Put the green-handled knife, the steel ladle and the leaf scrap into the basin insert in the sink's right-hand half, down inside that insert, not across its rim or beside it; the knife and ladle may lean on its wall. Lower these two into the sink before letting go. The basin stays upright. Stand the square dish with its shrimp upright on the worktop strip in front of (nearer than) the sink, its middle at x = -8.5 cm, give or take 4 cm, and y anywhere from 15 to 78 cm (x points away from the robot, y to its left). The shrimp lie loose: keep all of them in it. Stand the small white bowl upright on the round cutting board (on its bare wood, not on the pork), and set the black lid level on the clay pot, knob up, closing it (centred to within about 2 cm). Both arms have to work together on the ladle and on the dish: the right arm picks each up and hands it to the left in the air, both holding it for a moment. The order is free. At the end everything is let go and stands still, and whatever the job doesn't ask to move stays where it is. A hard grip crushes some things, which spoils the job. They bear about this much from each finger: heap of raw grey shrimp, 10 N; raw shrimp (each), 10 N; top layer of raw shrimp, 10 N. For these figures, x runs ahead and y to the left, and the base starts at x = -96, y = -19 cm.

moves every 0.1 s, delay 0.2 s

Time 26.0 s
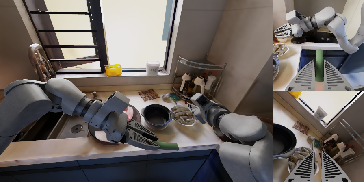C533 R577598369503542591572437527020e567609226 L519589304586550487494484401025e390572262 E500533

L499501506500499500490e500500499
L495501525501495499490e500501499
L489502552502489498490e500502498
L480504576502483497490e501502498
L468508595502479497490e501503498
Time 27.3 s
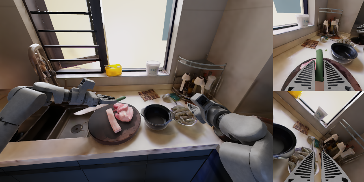C533 R577598369503542591572437527020e567609226 L456611393565550557568493427025e391575261 E500533

L396557526497479506490e501503498
L409552512497482506490e501503498
L425545504497486505490e501502498
L445535499497490504490e501502499
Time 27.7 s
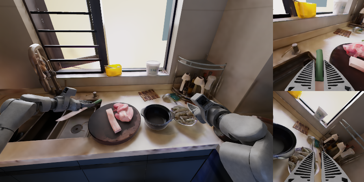C533 R577598369503542591572437527020e567609226 L414633405540557571588498452025e391576260 E500533

L467521498498494503490e501501500
L487507500e500501500
L496502501
L498500501
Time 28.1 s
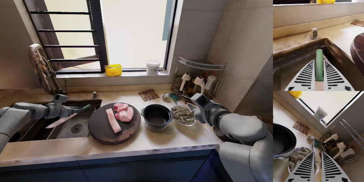C533 R577598369503542591572437527020e567609226 L399642404531561572592499461025e391576260 E500533

hold
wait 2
L499506501
L499512500
L500516499
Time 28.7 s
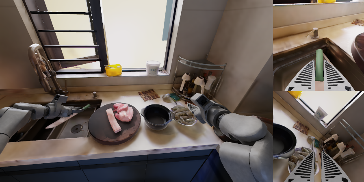C533 R577598369503542591572437527020e567609226 L399643405531561573592500461025e392576260 E500533

L501517500
L501517500
L501516500
L500516500
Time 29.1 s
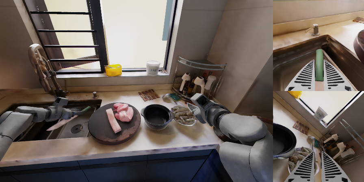C533 R577598369503542591572437527020e567609226 L399649404531561573592500461025e393578261 E500533

L500513500
L501513500
L501515500
L501517500
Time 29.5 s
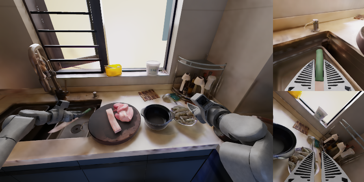C533 R577598369503542591572437527020e567609226 L399654404531561573592500461025e394579262 E500533

L500516500
L501515500
L501515500
L501516500
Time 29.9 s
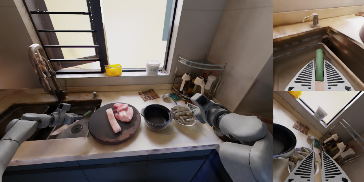C533 R577598369503542591572437527020e567609226 L399660404531561573592500461025e395580264 E500533

L500513501
L501512501
L501513501
L502514500
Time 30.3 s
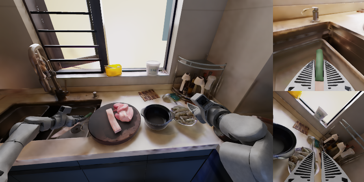C533 R577598369503542591572437527020e567609226 L398665405531561573592500461025e397580266 E500533

L501512500
L502509500
L502507500
L502506499
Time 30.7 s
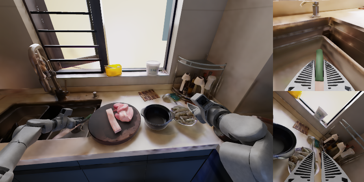C533 R577598369503542591572437527020e567609226 L398670405531561573592500461025e398581269 E500533

L502507499
L502505499
L502502499
L502501499500500500514
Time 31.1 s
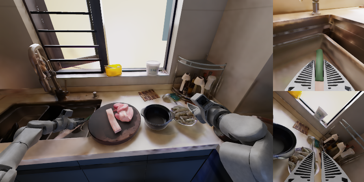C533 R577598369503542591572437527020e567609226 L398672405531561573592500461025e399581270 E500533

L502501499500500500514
L501502499500500499512
L501502498
hold
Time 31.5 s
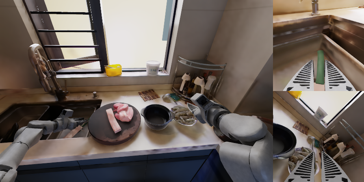C533 R577598369503542591572437527020e567609226 L398672405531561573592500461037e399581270 E500533

hold
L500502499
hold
hold
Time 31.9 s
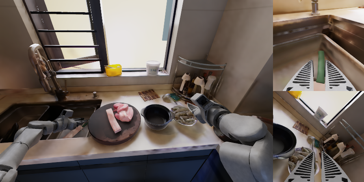C533 R577598369503542591572437527020e567609226 L399672405531561573592500461037e399581270 E500533

L500494500
L500488500
L499486499
L499487499
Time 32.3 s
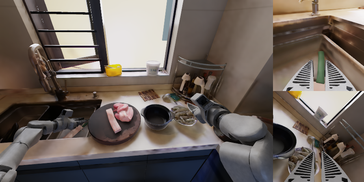C533 R577598369503542591572437527020e567609226 L399670405531560573592499461037e399581269 E500533

L499486499
L499488499
L499488499499500501492
L499487499499500501492
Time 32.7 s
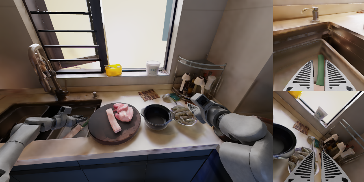C533 R577598369503542591572437527020e567609226 L399664405532560573592499461037e397580266 E500533

L498485500500500501485
L498486499500500500490
L499486499500500500495
L500486499
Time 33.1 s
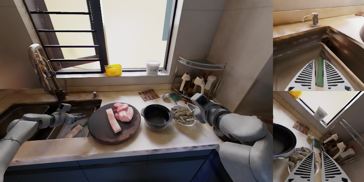C533 R577598369503542591572437527020e567609226 L399658405531561573592499461019e395580264 E500533

L500486499
L499489500
L500495500
L500498499
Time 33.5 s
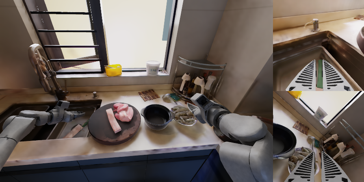C533 R577598369503542591572437527020e567609226 L399653405531561573592500461019e394579262 E500533

hold
hold
hold
hold
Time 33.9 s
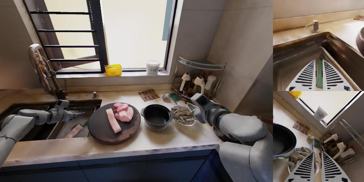C533 R577598369503542591572437527020e568609225 L399652405531561573592500461019e394578262 E500533

R504505498499500497500e502499495
R514516491497500488500e509496481
R524530482495498476500e518490460
R523543473492493467500e525482444
R515550466490488463500e529474438
R503553463489483464500e530467439
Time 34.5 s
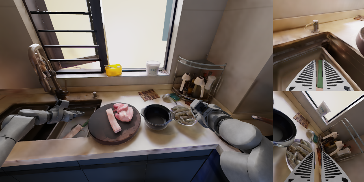C533 R584606364512544589551420532020e573605214 L399652404531561573592500461019e394578262 E500533

R491552462488481469500e528465447
R485546465489482476500e523468460
R488531475493487485500e515478474
R495516487497494494500e506489488
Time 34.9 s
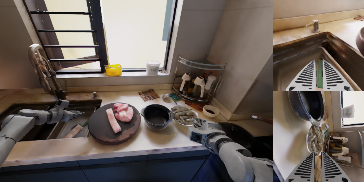C533 R583623351512550586504413549020e583595196 L399652404531561573592500461019e394578262 E500533

R500505496
R502502499
R502501499
hold
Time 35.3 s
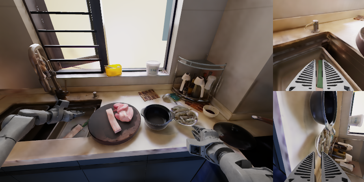C533 R582626348510551585497414552020e585591191 L399652404531561573592500461019e394578262 E500533

hold
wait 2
R501503505
R501506511
R502506515
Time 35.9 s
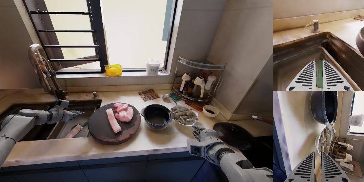C533 R582627348510551585497415552020e585591192 L399652404531561573592500461019e394578262 E500533

R500507515500499500500
R498508514
R499506512
R498506511500499500491
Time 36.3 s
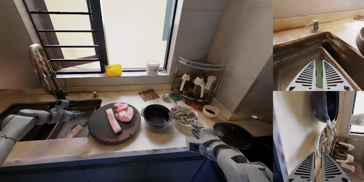C533 R584630353510551585496414552020e586594196 L399652404531561573592500461019e394578262 E500533

R498507510500499500491
R497505509
R497504508
R497504508
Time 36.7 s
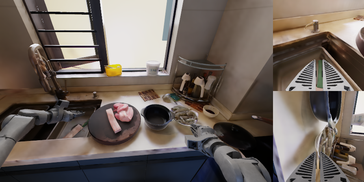C533 R584632357510551585496415552010e586596200 L399652404531561573592500461019e394578262 E500533

R497504508
R497504507
R497503507
R496502505500499501490
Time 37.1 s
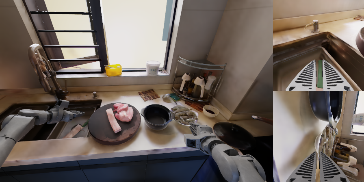C533 R585634360510551585496415552010e586598202 L399652404531561573592500461019e394578262 E500533

R496501503500499501490
R498500501
hold
hold
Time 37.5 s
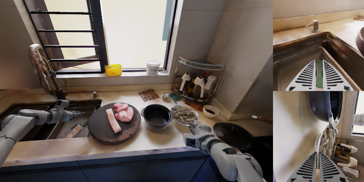C533 R584634361509551585496414552005e586598203 L399652404531561573592500461019e394578262 E500533

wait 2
R500499501502500500496
R502498501504500500496
R505498501505500500496
R507497501505500501496
